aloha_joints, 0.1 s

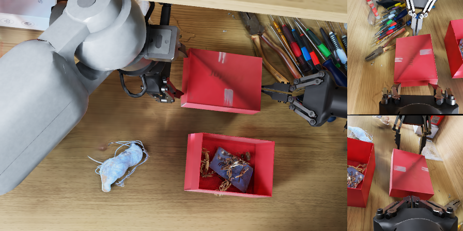R joints 103 -56 -146 104 -16 6 -68, 377 -161 48, 29 67 -69, 94 -7 33, 5. L joints 43 -61 10 -100 23 26 65, 390 -16 50, 10 -59 -80, -98 6 -17, 63. Camera 136 210 859, 21 -25 -94, 1 -97 26
[0.752, -1.070, 0.183, -1.737, 0.410, 0.452, 1.126, 0.70, 1.797, -0.981, -2.557, 1.812, -0.285, 0.103, -1.178, 0.06]

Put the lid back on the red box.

[0.771, -1.030, 0.161, -1.889, 0.402, 0.526, 1.153, 0.70, 1.716, -0.951, -2.477, 1.979, -0.255, 0.036, -1.205, 0.06]
